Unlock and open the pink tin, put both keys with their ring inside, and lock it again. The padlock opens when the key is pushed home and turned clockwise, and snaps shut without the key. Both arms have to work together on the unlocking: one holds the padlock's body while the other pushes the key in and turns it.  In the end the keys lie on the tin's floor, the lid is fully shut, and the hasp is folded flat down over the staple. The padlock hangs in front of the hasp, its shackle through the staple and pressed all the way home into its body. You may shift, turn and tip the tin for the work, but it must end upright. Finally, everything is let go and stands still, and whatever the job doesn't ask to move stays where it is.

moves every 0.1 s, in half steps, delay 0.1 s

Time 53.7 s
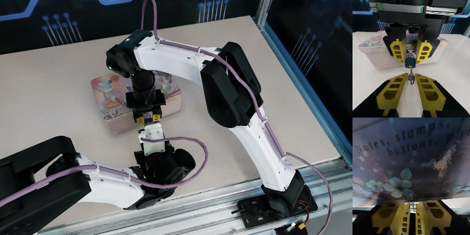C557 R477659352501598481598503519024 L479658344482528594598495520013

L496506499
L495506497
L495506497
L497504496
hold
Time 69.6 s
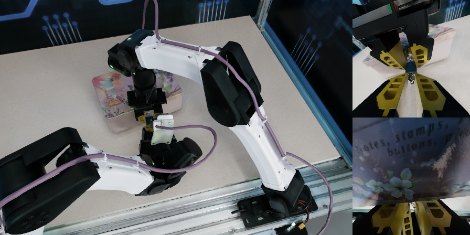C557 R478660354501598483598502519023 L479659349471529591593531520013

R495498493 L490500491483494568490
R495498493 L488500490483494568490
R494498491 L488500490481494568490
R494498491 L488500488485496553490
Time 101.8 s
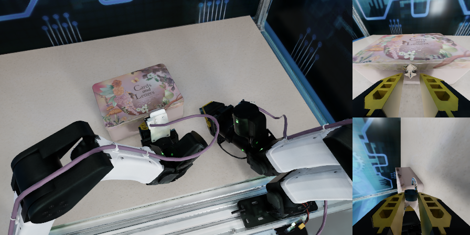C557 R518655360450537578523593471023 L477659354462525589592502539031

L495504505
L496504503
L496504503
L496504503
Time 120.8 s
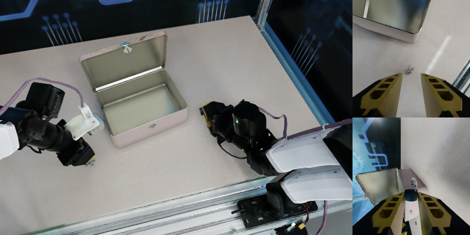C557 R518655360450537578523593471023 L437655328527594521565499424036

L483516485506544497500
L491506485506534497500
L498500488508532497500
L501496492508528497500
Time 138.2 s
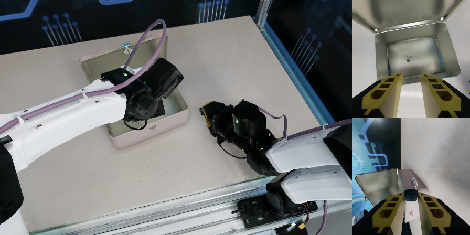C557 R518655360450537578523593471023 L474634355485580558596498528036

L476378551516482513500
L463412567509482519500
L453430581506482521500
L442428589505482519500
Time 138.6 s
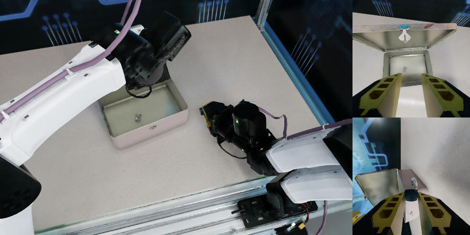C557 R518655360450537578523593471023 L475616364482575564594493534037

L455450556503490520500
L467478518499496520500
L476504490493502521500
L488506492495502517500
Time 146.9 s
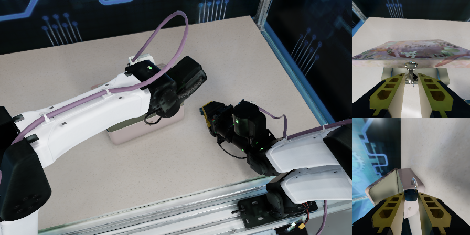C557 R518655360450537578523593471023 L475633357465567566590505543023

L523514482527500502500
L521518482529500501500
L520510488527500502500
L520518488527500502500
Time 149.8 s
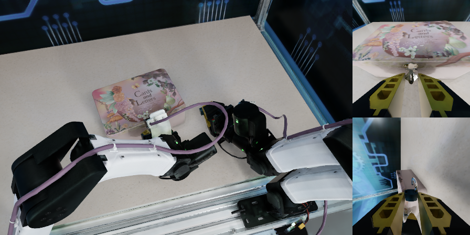C557 R518655360450537578523593471023 L479660347460544580590504543023

L511500502
L511500502
L508500501
L506500501
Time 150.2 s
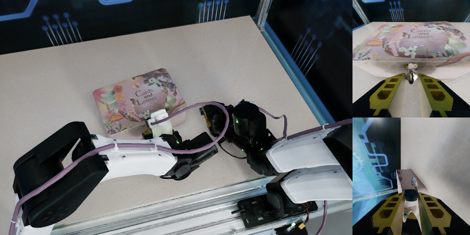C557 R518655360450537578523593471023 L480660347460544581590503543023

hold
hold
hold
hold
L500500498500500500514
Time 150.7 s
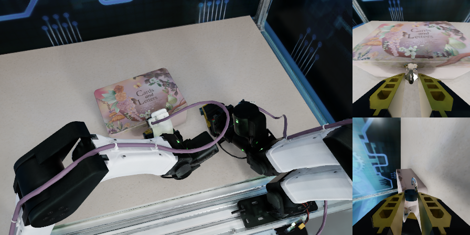C557 R518655360450537578523593471023 L480660347460544580590502543023

L500500498500500500508
hold
L492498499499500506500
L490496500499500506500
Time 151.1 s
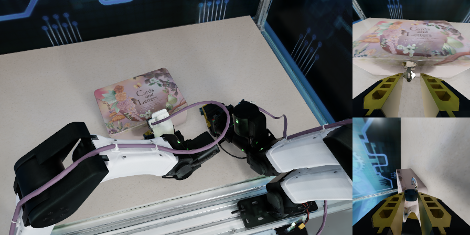C557 R518655360450537578523593471023 L481661347462546580590499543032

L490496500499500506500
L490496502499500506500
L493486497486500498500
L496474490472500493500
L501462484461502486500
L499452482454502481500
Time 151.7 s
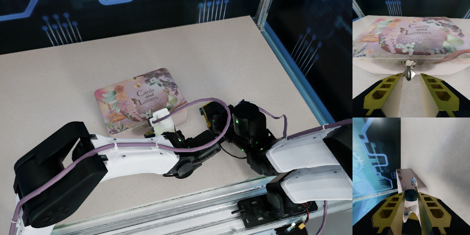C557 R518655360450537578523593471023 L483661347463551578591501542032

L491454483465500484482
L487462486478500490482
L488476488487500496490
L488480490492500499491
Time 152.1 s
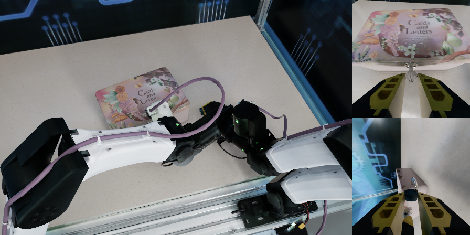C557 R518655360450537578523593471023 L484658346468565569591500542023

L486478492494500499491
L486478492494500501491
L486488498505500505490
L485498505518500511490
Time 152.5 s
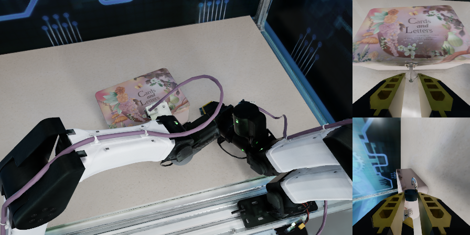C557 R518655360450537578523593471023 L483657345469567567591500542023

L484512511529498515490
L484518515538498520490
L488516514531498517490
L492518515533500517490
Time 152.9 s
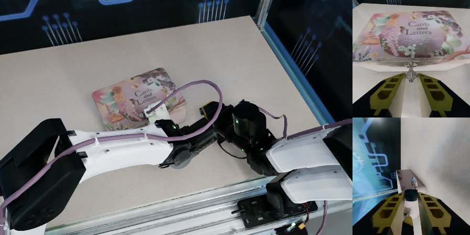C557 R518655360450537578523593471023 L481657345466561572590500543023

L493524519534500519490
L491530520534500519490
L493528521527500516490
L495526519518500513490
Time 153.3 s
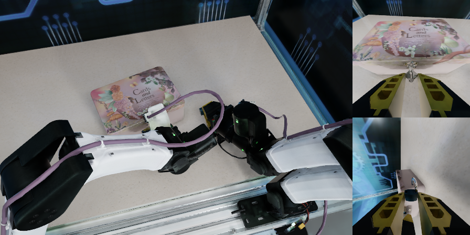C557 R518655360450537578523593471023 L480658347463551578590500543023

L495524519514500510490
L493524519512500508490
L493524517510500509490
L492526514510498509490
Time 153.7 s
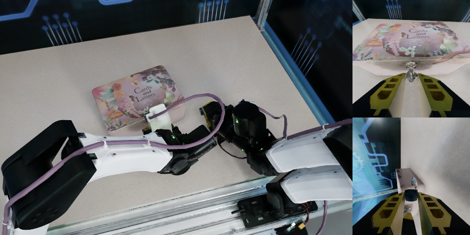C557 R518655360450537578523593471023 L480658349464548580591500541023

L492524512509498507490
L493526507509498507490
L493526507509498507490
L493526507507498507490
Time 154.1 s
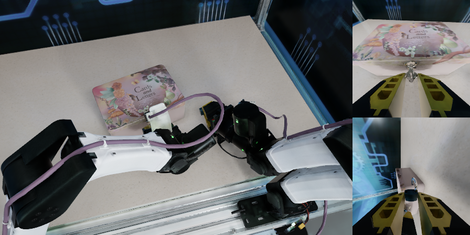C557 R518655360450537578523593471023 L480658349464547580591500541023

L493524507507498507490
L494518503503498506490
L496516501
L498516498
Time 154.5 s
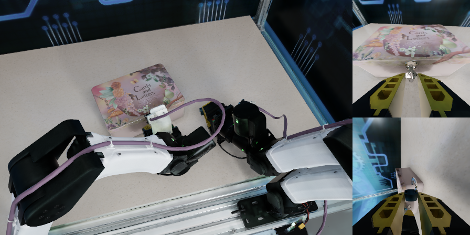C557 R518655360450537578523593471023 L480659351462541583591500542023

L497516496
L499514496494500499490
L499514496494500499490
L499514496494500499490
L499514496494500499490
L500512498494500499514
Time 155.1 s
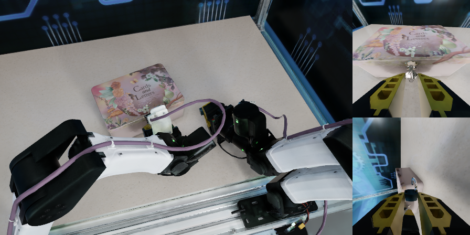C557 R518655360450537578523593471023 L479659351461541583591500542023

L500510498494500499500
L500504498496500499506
L504482499
L506460499490500490500
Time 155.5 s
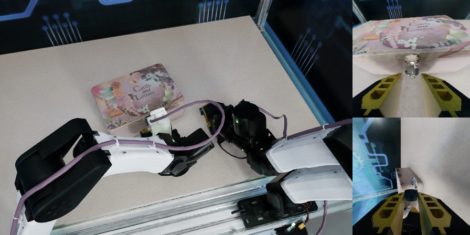C557 R518655360450537578523593471023 L479664350461545580591504542033

L506448499477500484500
L508432501467498475500
L514412502464496468500
L516410497477498471500
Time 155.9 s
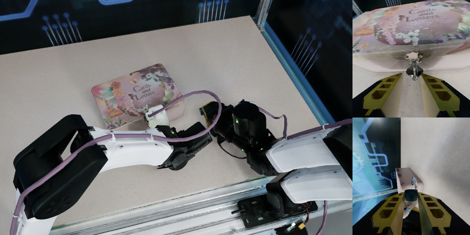C557 R518655360450537578523593471023 L478665351462561569590508542032

L513418494490500479500
L511432492502502487500
L511438496506500489500
L514434502510500488500
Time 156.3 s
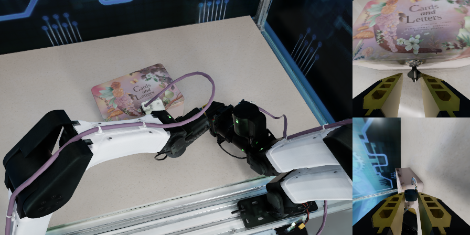C557 R518655360450537578523593471023 L478663349464569563590508542032

L515432504512500488500
L515434506514500487500
L514442508512500490500
L509460507511500494500
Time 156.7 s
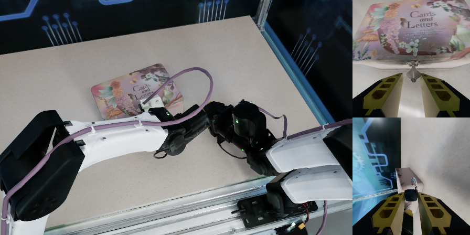C557 R518655360450537578523593471023 L479657350467569565590503543032

L503484504506500499500
hold
L498506498
L498506498
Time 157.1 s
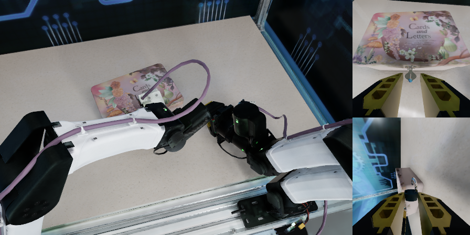C557 R518655360450537578523593471023 L479654350468568567590500543032

L500506498
L498508498
L498508500
L498508500
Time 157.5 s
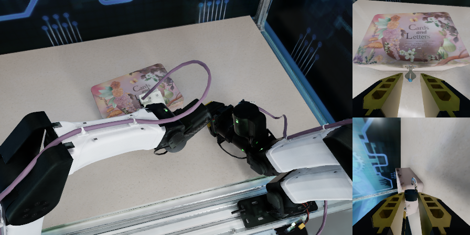C557 R518655360450537578523593471023 L479654350468567567590501543032

L498508498
L498508498
L498508498
L498508500
L500506500
L500506500
L500506500
L500506500
L500504502
L500504502
L500492502
L498480502498500500500
L500480502
L500480502
L502480502
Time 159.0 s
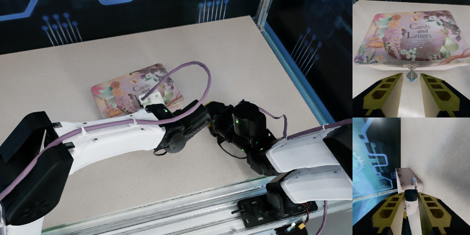C557 R518655360450537578523593471023 L479654350467567566590502543032

L503480504
L503480504
L503480504
L503482504
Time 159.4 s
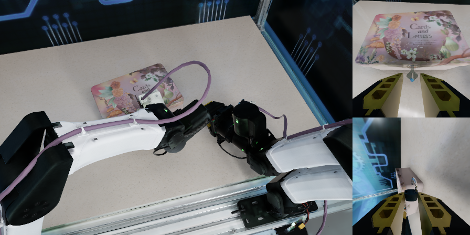C557 R518655360450537578523593471023 L479653350467567566590502543032

L502488502
L502492500
L502494500
L502496500
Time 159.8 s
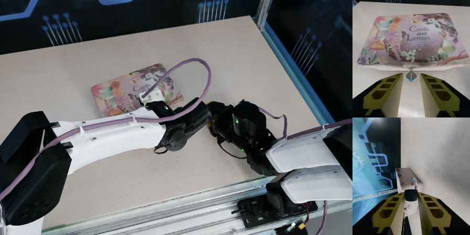C557 R518655360450537578523593471023 L479652350467567566590502543032

L502496500
L502496500
L502496500
L502496500
L502496500
hold
L502496500
L502496500
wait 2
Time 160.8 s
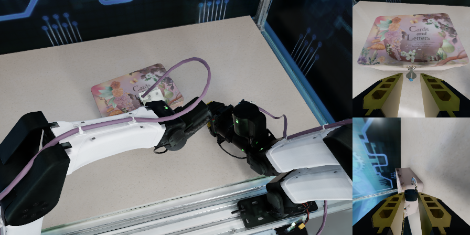C557 R518655360450537578523593471023 L479652350467567566590502543032

L500500502500500500480
L500500500500500500480
L500500500500500500489
hold
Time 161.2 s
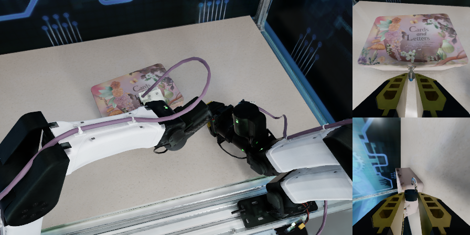C557 R518655360450537578523593471023 L479652350468568566590501543013

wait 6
L500508500
L500516500504500501500
L500524500507500503500
L498530500511500504500
L494538501518498509500
L492538503525498514500
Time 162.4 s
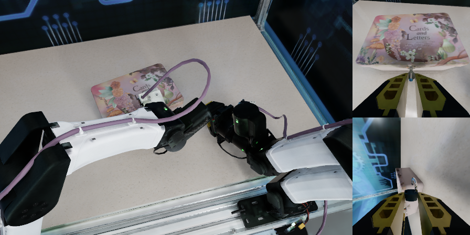C557 R518655360450537578523593471023 L479653350468567567590501543013

L495536509529498515500
L492540514531498517500
L489544516532498519500
L487550516530498521500
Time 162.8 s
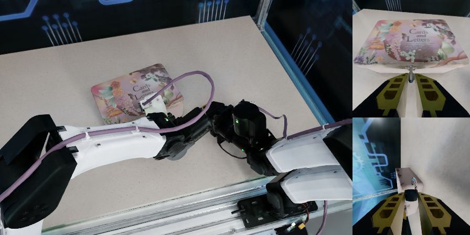C557 R518655360450537578523593471023 L479654351466558574590498543013

L490548512524498520500
L492544512517498517500
L490538512513500516500
L486538511509500515500
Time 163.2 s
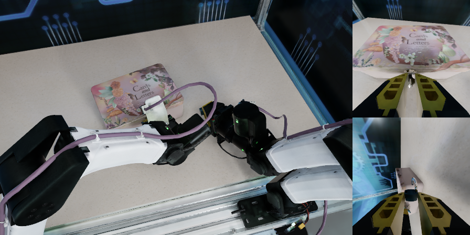C557 R518655360450537578523593471023 L479655353464548580590497543013

L481542509505498515500
L483540507504498513500
L485542505502498514500
L482544501502498514500
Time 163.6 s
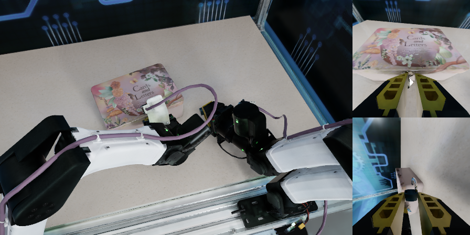C557 R518655360450537578523593471023 L479655354465546582591497541013

L482544501500496514500
L480544499500496514500
L480544499500496514500
L482540499500496512500
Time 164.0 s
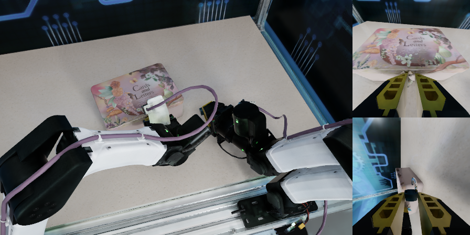C557 R518655360450537578523593471023 L479656354464545582591498541013

L486528498499498508500
L492508501
L498494502
L502492502
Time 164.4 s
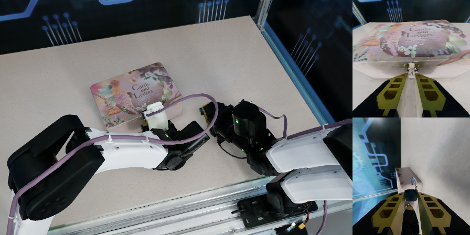C557 R518655360450537578523593471023 L477661354461543581591503542013

L502494502
L502494500
L502496500
L502496500
L502496500
L502496500
L502496500
L502496500
L502496500
L502496500
L502496500
L502496500
L502496500
L502496500
L508484485
L515472469
L505458469489510496500
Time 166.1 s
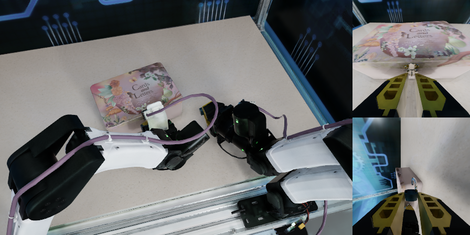C557 R518655360450537578523593471023 L477661354461543581590503542013

L500444474480520489500
L485438482469528487500
L479450485461534488500
L476470492456538491494
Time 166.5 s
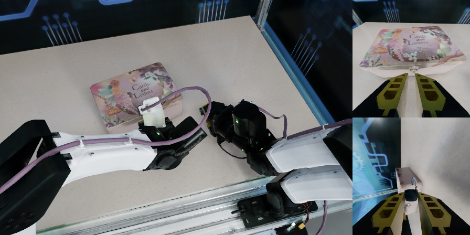C557 R518655360450537578523593471023 L476649351471552581594500534013

L478486492452542494494
L480496491451546496492
L483500493449548497500
R472502491 L483508497449548499500
